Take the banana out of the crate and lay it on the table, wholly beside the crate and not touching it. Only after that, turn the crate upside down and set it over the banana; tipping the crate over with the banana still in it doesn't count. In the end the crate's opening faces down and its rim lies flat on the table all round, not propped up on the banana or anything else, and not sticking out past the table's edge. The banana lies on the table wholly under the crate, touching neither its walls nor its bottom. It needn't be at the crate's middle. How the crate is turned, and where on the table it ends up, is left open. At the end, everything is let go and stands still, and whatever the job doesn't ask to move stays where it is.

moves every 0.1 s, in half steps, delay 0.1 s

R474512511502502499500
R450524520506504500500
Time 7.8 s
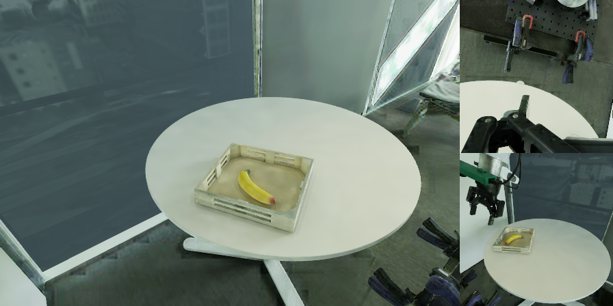C534 R608544361500593462432473432088e647453277

R429534528508506499500
R416542533508508497500
R412544534508510497500
R415542535508510497500
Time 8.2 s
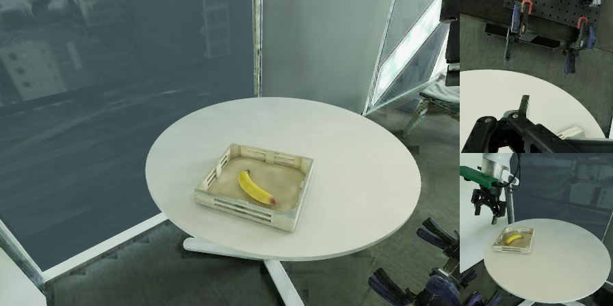C534 R599549364500594466431475432088e644452280

R414540538508510499500
R412538540508510499500
R416536539508510499500
R414536540508510499500
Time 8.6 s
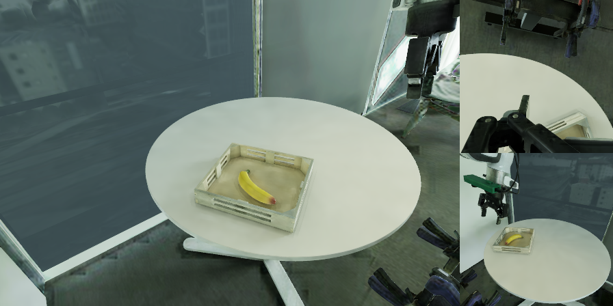C534 R587555368500595470428479433088e638452286

R412538540508512499500
R414536538508510499500
R412538538508510497500
R410540539508510497500
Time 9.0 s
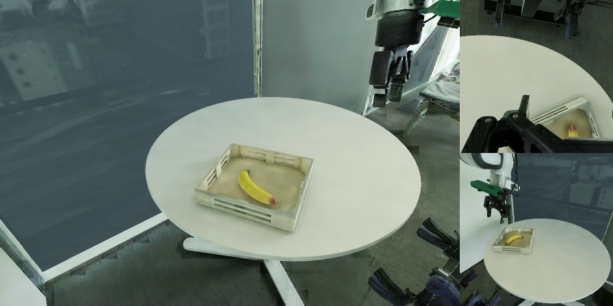C534 R575561373499597474426482435088e632452292

R412538540508510499500
R411540541508512499500
R411540541508512499500
R414540540506512500500
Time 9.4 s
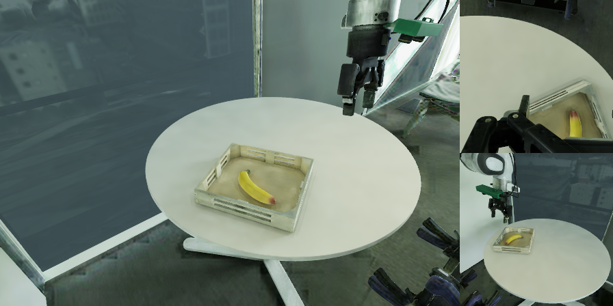C534 R564566378499598479424486437088e625454299

R412540538506510500500
R410542539506510500500
R412540538508510499500
R408542540508510499500
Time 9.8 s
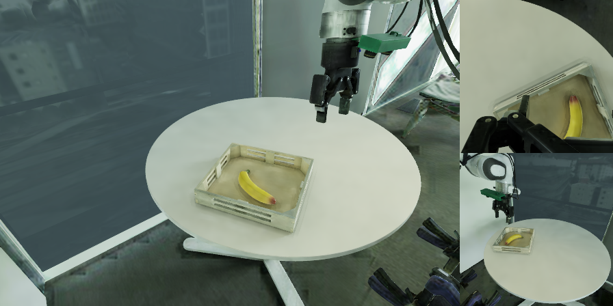C534 R552572383499599483422489439088e617457305

R408544540508510499500
R412542540508510499500
R413546542508510499500
R413548542508510499500
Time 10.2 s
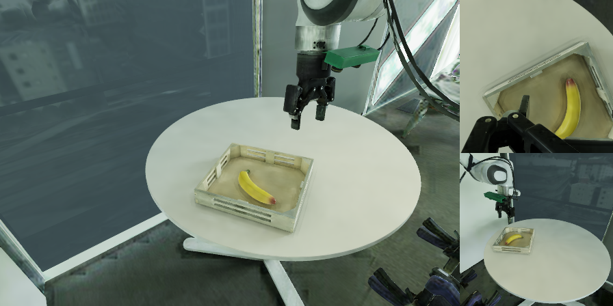C534 R540578387499599487419491441088e609461310

R417548541508510497500
R417550541508510497500
R416554543509510497500
R419552542509508497500
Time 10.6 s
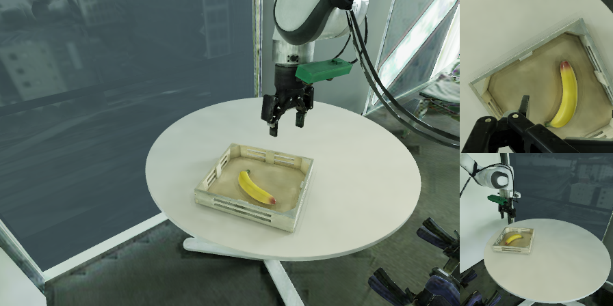C534 R528584391498600490417493444088e601467316

R420556544509508497500
R422558543511508496500
R428556541511508496500
R446544534509506497500
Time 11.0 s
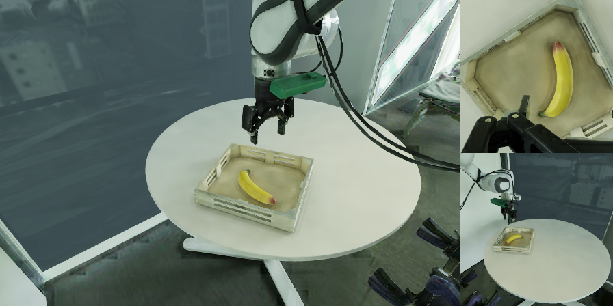C534 R517592396498600494415496447088e593475320

R453538530508504497500
R462532529506504498500
R465528527506504498500
R470526524506504498500
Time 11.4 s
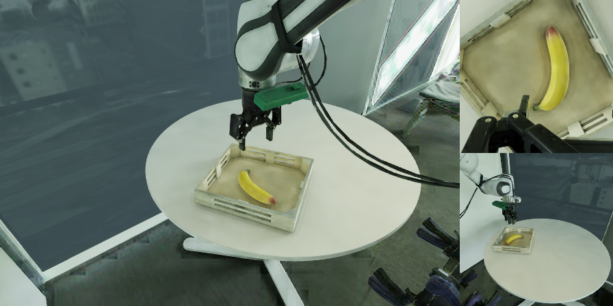C534 R511597398499600496414497448088e588481323

R473522520506504498500
R479520518506504498500
R481518518506504498500
R483516517506502498500
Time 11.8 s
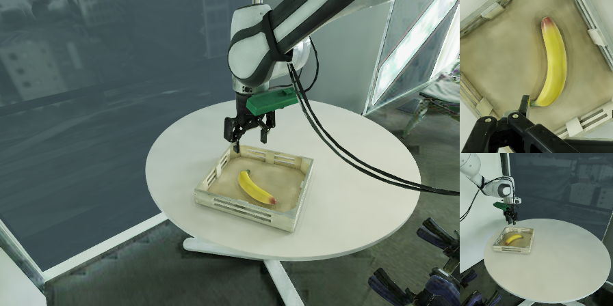C534 R507600400499600497414497449088e585485325

R482516515506502498500
R486514514505502496500
R490512512505502496500
R493508511505502496500
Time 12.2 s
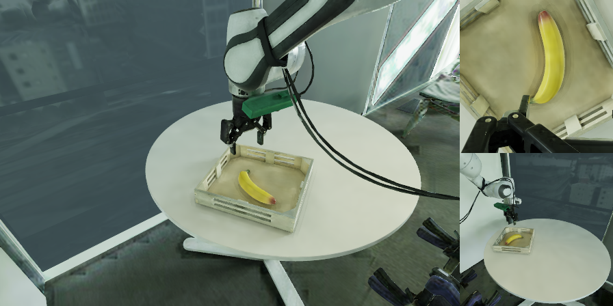C534 R505602401498600498414498450088e584487325

R499506509
R501504508
R503502508
R503502508
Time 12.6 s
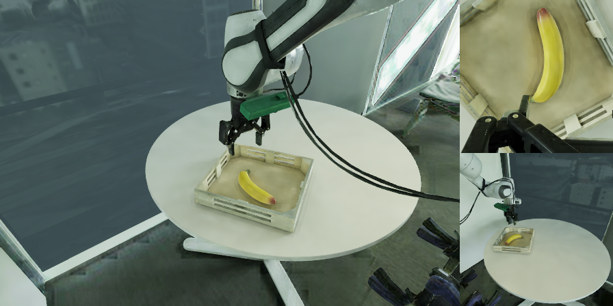C534 R504603401499600499414498450088e583488326

R502502506
R501502504
hold
hold
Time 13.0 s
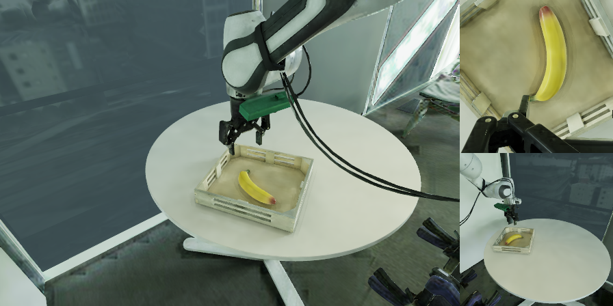C534 R504603402500600500413500450088e583488326

hold
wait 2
R504530499500504500493
R506560498500506500493
R506564498500506500500
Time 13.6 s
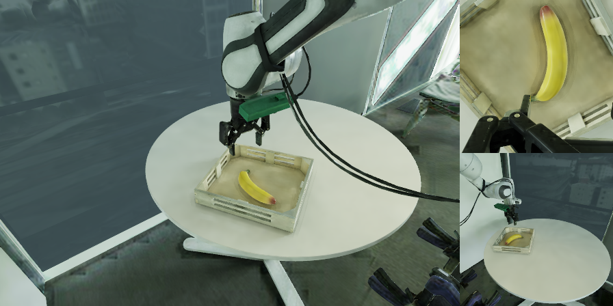C534 R504604402500600500413500451083e582489326

R506582498501508502494
R504588499499510503493
R503572497499508503495
R501572497499506503500
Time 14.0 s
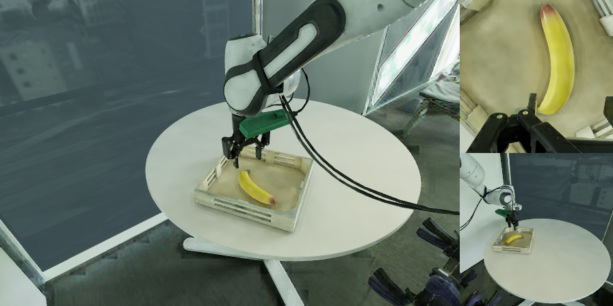C534 R506616402502600500411502454074e580494328

R497568499499506504500
R496564499499506504500
R494546500498504505500
R491540499498504505500
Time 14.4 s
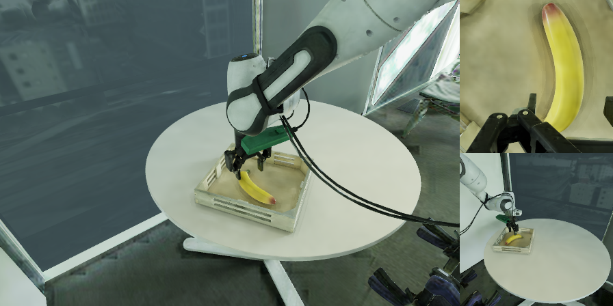C534 R507626402502600501410502455074e578499329

R489534500498504505500
R489532500498504507500
R489530500498502507500
R491528499498502505500
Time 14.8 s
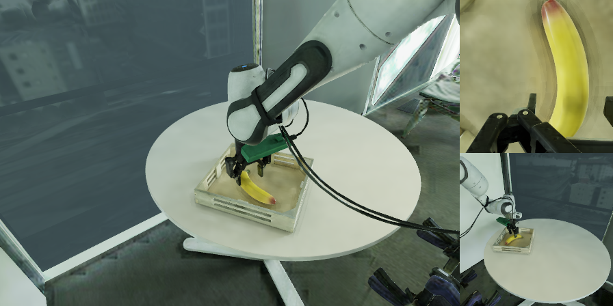C534 R507631402502600501410503456074e577502330

R490524497498502505500
R490522497498502505500
R490520497498502505500
R490518497498502505500
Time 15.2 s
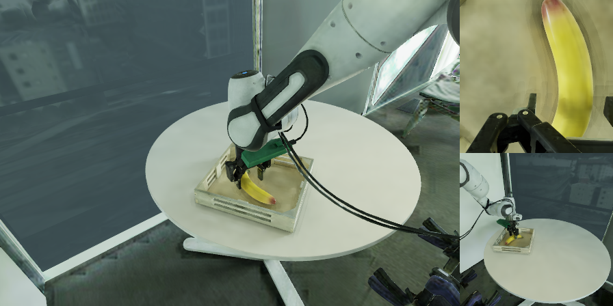C534 R507635402502600501410503456074e576505331

R490514497498502505500
R490508497498502505500
R490504497498502505500
R490502497498502505500
